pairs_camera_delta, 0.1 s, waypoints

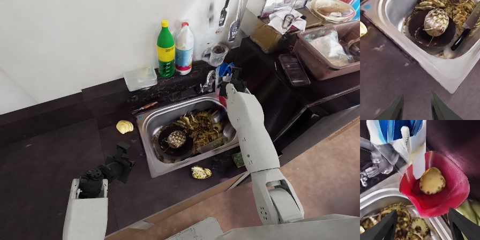R 254 -149 905, 14 -13 98, 98 19 -11, 59. L -201 170 722, 30 -9 95, 89 39 -25, 32. Base. Head -24 58. Camera 832, 0 -54 -84

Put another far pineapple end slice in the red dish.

R: position x=+0 y=+13 z=-26 rotation rx=+2.6 ry=-4.3 rz=-6.5 grip=+1 | L: position x=+0 y=+1 z=+0 rotation rx=-0.3 ry=+0.3 rz=-0.2 | base forward=+0 left=+0 turn_left=+0.1
